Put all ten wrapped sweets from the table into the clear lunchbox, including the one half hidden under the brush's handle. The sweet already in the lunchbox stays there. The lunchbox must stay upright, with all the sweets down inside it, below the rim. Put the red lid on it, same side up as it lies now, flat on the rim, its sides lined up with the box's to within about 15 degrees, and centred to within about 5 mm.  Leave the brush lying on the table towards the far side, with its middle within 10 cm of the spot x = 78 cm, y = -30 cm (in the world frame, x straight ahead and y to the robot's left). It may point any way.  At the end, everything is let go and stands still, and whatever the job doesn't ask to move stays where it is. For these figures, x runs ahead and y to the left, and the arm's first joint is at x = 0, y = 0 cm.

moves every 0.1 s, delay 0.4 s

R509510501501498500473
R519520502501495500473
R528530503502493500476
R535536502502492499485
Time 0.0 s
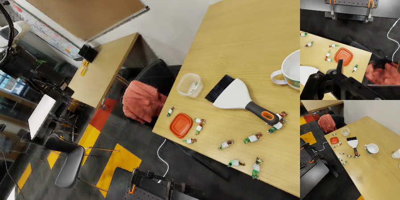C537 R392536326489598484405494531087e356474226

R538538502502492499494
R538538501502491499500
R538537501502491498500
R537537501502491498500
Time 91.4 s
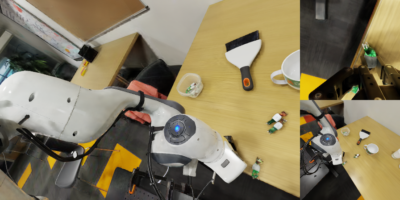C537 R461660292501600501527499596020e404499284

R477475537499488502490
R478480536498488503490
R480482536498488503490
R483483537498488502490
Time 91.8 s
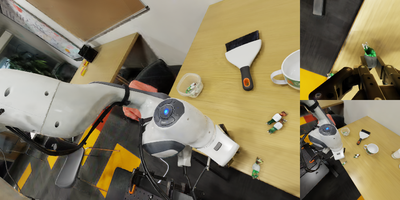C537 R461650303502600502515498599020e396494285

R485483539498488502490
R486484539497488502490
R486484539497488502490
R487484539497488501490
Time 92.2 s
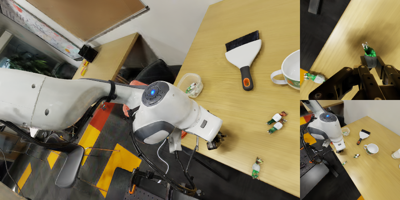C537 R456646314502600502503498600020e391492286

R488485538497488501490
R488486538497487501490
R488487538496487501490
R488488539496487501490
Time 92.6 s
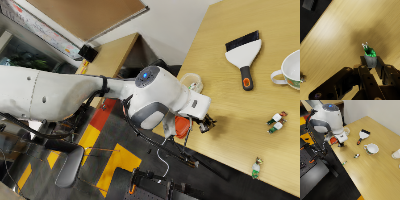C537 R452642330501600503488497599020e387491288

R488490540496487500490
R489492540496487500490
R489493540496487500490
R490494539495487500490
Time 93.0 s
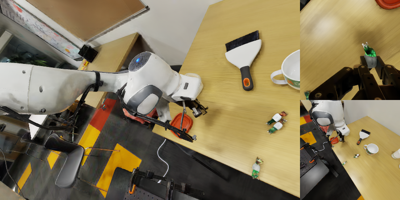C537 R450638341500600504476497597020e384491289

R491493539495486500490
R492493539495485499490
R492495540495485499490
R492497541495485499490
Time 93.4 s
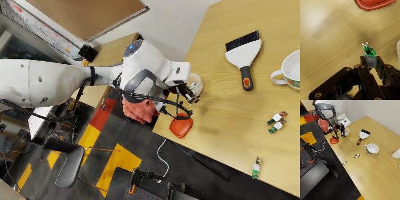C537 R446634357500600504463496593020e383493292

R492504540495486499490
R492510540495486499490
R494522533495486499490
R496529526495486498490
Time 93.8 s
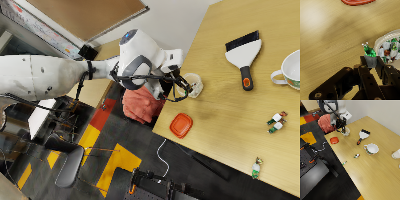C537 R443631370499600504451496587020e382496296

R500529517495489498490
R502528508495492498490
R504525503496494498490
R505521500496495498490
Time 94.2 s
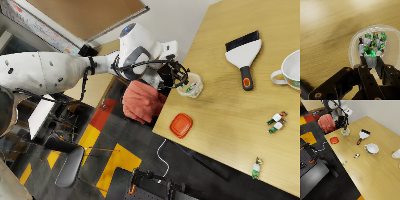C537 R440633381499600504441496581020e382501300

R505518499497496498490
R505515500497496498490
R504514500498497498490
R503513499498498498490
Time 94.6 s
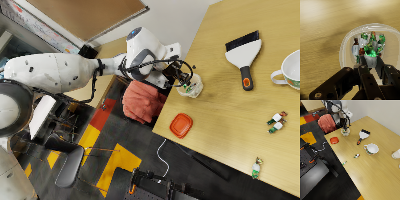C537 R439641385498600502435497576020e383507305

R503513499498498498490
R502513498498499498490
R502510498498499498490
R502507498
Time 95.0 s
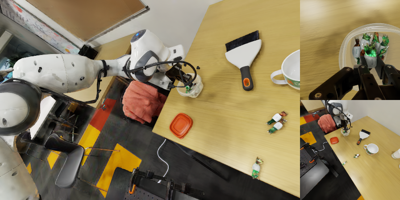C537 R439645385498600502434497575020e384510307

R502505499
R502503499
R502502499
R502502498
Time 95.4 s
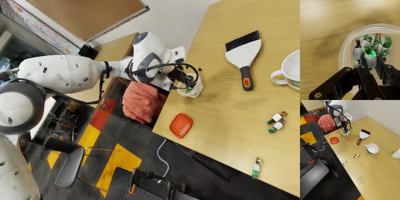C537 R439648385499600502433498574020e385512308

hold
hold
hold
hold
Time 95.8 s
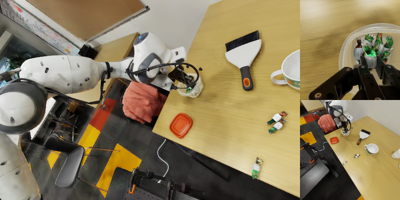C537 R440649385500600501432499573020e385512308

hold
R499498500500500500514
R499498500500500500511
R499484499500499500526
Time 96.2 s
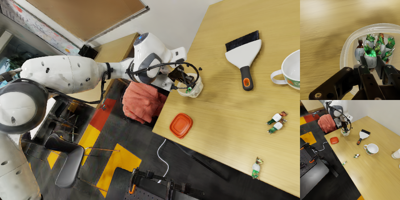C537 R440649384500600500432500574020e385512308

R499471499500499500520
R501458493499498501512
R501449485499496501500
R504452471499495501500
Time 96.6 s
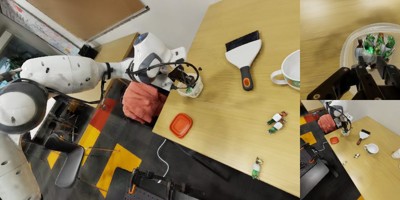C537 R440649385500600500433500574033e385512308

R505460458499494502500
R506474446498493502500
R506485440498492502500
R506493439499492502500
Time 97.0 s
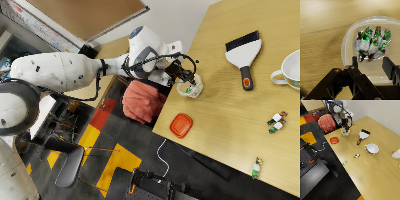C537 R443639385502600501431500573046e385507304

R506498441500492502500
R507500443501492501500
R507501445501492501500
R507501446501492501500
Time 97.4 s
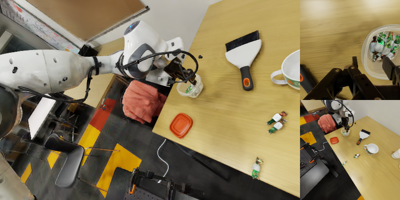C537 R447634373501600499428501569046e386500298

R507501447501492501500
R507500448502492500500
R507500448502492500500
R507500448502492501500
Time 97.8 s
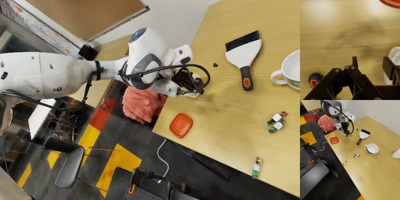C537 R451637358500600498424501564046e388497293

R507500448502492501500
R507500449502492501500
R507500451503493501500
R506500452503493501500
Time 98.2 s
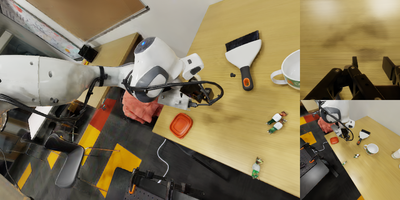C537 R456639345500600498420502560046e390495290

R506500453503493501500
R506500453503493501500
R506501454503493501500
R506501454503493500500
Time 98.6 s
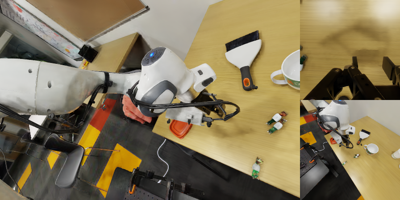C537 R461642329500600497416502554046e394493285

R506501454504494500500
R506501455504494500500
R507500455504494501500
R507500456503494501500
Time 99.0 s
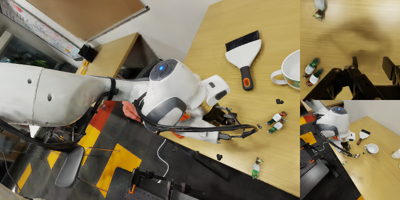C537 R465644317500600497413502549046e398493281

R506500460503494500500
R503499469503495500500
R501500475503496500500
R500500480503496500500
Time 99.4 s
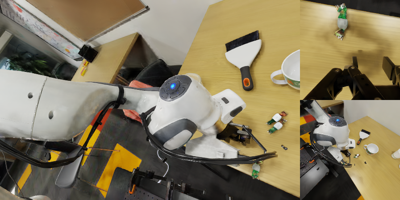C537 R469647301499600497410501543046e402493276

R500500483503497499500
R500500485503498499500
R499501487503498499500
R498500490
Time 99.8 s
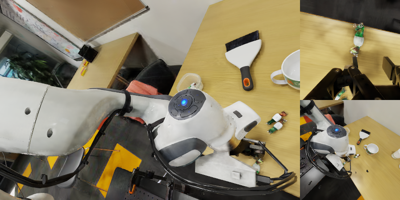C537 R472648293499600497408500540046e405493273

R498502492
R498503492
R498505492502498500500
R498506491
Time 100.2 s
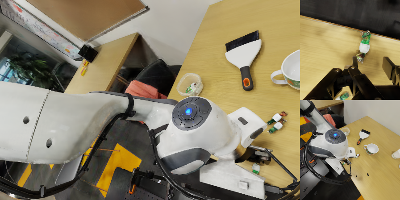C537 R473649288499600498407500538046e407493271

R498505493
R499503495
R499501498
hold
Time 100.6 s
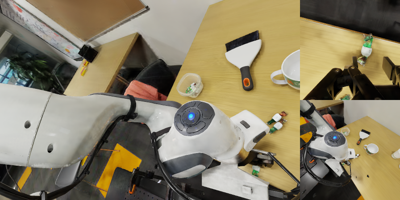C537 R473650287499600499407500537046e408493270

hold
hold
R499499498
R498500498
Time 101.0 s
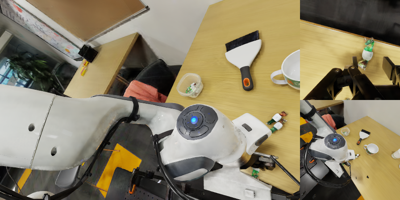C537 R473651286499600498407499536046e408494270

R497500498
R497499499
R498499500
hold
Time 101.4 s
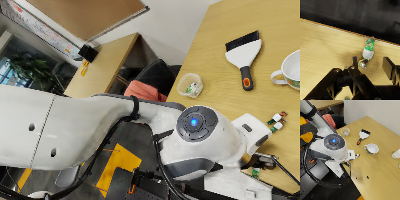C537 R473651286499600500407500536046e408494270

hold
hold
R501504501500506500500
R501510502500513500500
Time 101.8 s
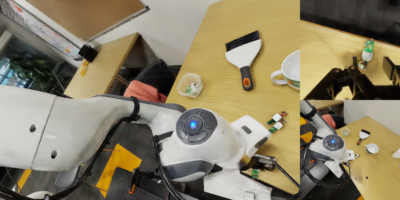C537 R473651285500600500407500536046e409494270

R502516503500518500500
R502522504499521500500
R503526504499516500500
R505528504498510500500
R506525504498505500500
R506521504499503500500
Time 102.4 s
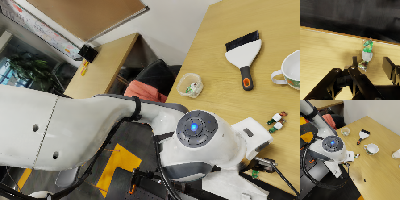C537 R472653285499600501412499548046e410495270

R507517504499502499460
R506513504500502499460
R506511503500502500460
R506509503500502500466
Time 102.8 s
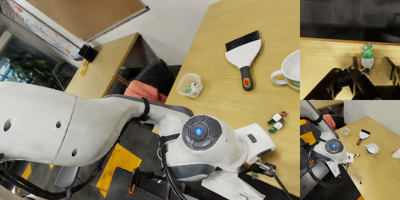C537 R472658285499600500415499553046e412498272

R506507502500502500475
R506507502499502500481
R502488504499502500481
R500470507499502500481
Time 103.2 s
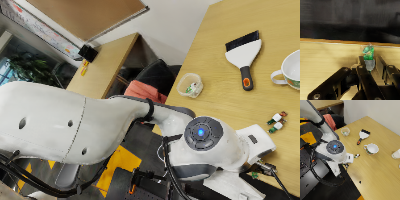C537 R472660286500600500416500554019e413500273

R495463517499503500490
R488458527499503501490
R480463535499503502490
R475470537499502502490
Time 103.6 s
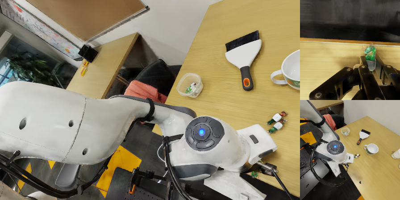C537 R473659286501600500416500555019e412499273

R474477537498503502490
R475482536497503502490
R477484535497503502490
R479485536497503502490
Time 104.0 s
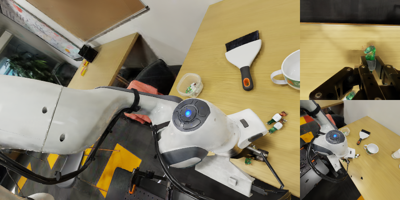C537 R472650297502600502418500557019e405495276

R481485537497503502490
R483485538497503501490
R484485538497503501490
R484486538497503501490
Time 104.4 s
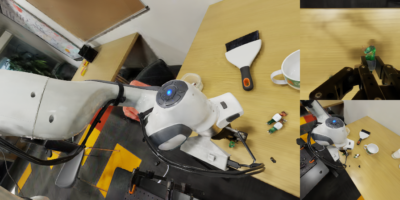C537 R465646310501600502420500560019e399492279

R484486538497503501490
R485486538497503501490
R485486538496503501490
R486487538496503501490
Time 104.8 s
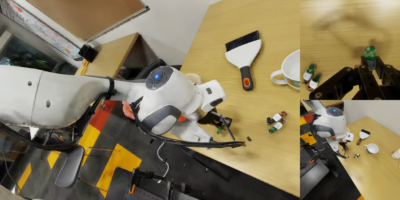C537 R461644322501600503421499562019e395492282

R486488538496504501490
R487489538496504500490
R488490538496503500490
R488492538495503500490
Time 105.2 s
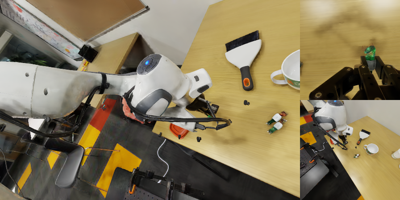C537 R455640337500600503423498564019e391492286

R489493539495503499490
R490494539495503499490
R490495540495503499490
R490495540495503499490
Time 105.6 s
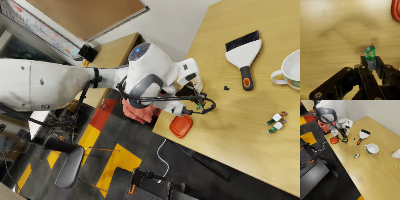C537 R450636348499600504425497566019e388492288

R490495540494503499490
R490495540494503499490
R490496540494503498490
R491498541495503498490
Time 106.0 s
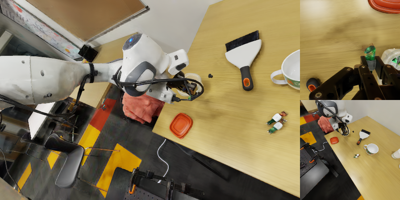C537 R445633363499600505427496569019e385494292

R491504541495504498490
R491510540495504498490
R493522535495503498490
R494530529495503498490
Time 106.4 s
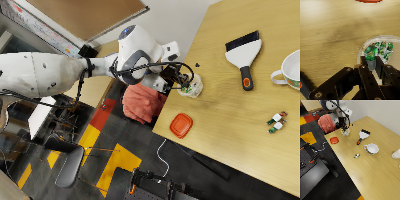C537 R440630376498600504429495571019e383497297

R497530520495502498490
R500529512495502498490
R501526507496502499490
R502522505496502499490
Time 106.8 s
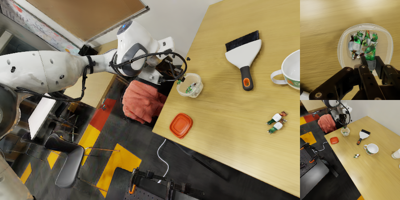C537 R436633387498600504432496573019e382503302

R501519504497502499490
R501516504
R501515504
R501514504
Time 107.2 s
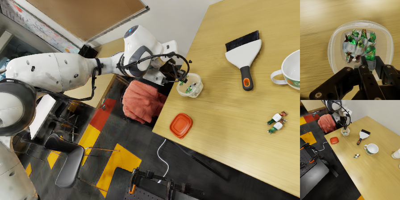C537 R436641390499600502432498574019e382509307

R501514503
R501514503
R501511503
R501508503
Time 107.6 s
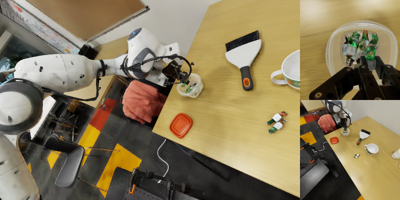C537 R436645390499600501433499574019e383512308

R501506503
R501504503
R500504503
R500503502
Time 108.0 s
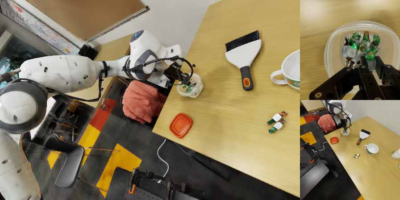C537 R436647390499600500433499574019e383513309

hold
hold
hold
R500499498
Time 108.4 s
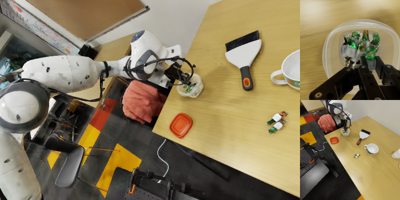C537 R436648391499600500433499575019e383514310

R500498498
R500499498
R500499498
R500499498
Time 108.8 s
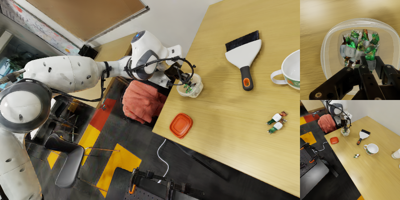C537 R436649391500600500434499575019e383515310

R500499498
R500498498499499500514
R500497498499499500511
R501484498500499500537
R502471497500499500531
R507462489500498500523
R513458481499497500515
R518465469499496500506
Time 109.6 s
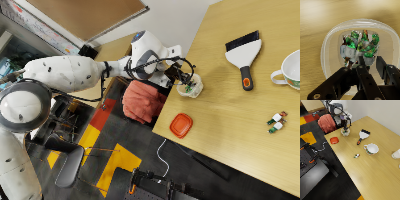C537 R436648391499600500434500575032e383514310

R521474460499495500500
R523485454500494500500
R523492452500493500500
R524497454500493500500
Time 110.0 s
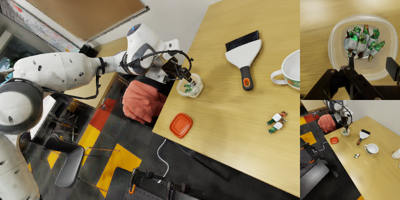C537 R439640390500600500433500574056e383511307

R524499456501493499500
R525500458502493499500
R525500459502493499500
R525500459502494499500
